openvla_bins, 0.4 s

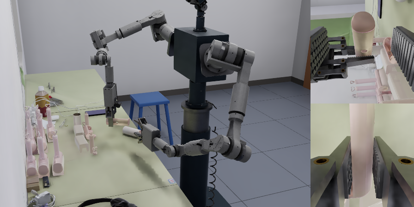R -221 97 1835, 0 94 35, -14 35 -93, 15. L -88 113 1754, -46 -26 85, -2 96 28, 56. Base. Camera 846, 0 -94 -34

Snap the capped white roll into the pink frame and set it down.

141 129 119 128 98 117 29 120 128 124 140 125 123 185 128 128 128
